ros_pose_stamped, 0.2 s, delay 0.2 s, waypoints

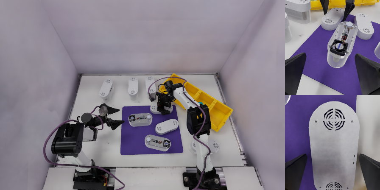R 438 -99 29, -5 49 -87, 100 5 -2, 90. L 324 173 125, 45 -89 1, -89 -45 11, 86. Camera -83 6 989, 55 3 -84, 4 -100 -1
right_pose: {position: {x: 0.4384, y: -0.0993, z: 0.0293}, orientation: {x: -0.669, y: -0.698, z: -0.167, w: 0.192}}
right_gripper: {position: 0.0899}
left_pose: {position: {x: 0.3242, y: 0.1732, z: 0.1250}, orientation: {x: 0.621, y: -0.334, z: 0.582, w: 0.405}}
left_gripper: {position: 0.0858}

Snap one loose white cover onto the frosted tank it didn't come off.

right_pose: {position: {x: 0.4412, y: -0.0993, z: 0.0214}, orientation: {x: -0.667, y: -0.701, z: -0.169, w: 0.190}}
right_gripper: {position: 0.0825}
left_pose: {position: {x: 0.3245, y: 0.1732, z: 0.1261}, orientation: {x: 0.622, y: -0.336, z: 0.582, w: 0.403}}
left_gripper: {position: 0.0868}
